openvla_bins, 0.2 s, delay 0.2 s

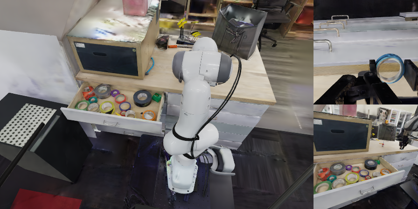R 311 -102 1278, -2 64 77, -98 -18 13, 36. Camera 973, 0 -63 -77

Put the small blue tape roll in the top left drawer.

85 132 128 128 125 125 0
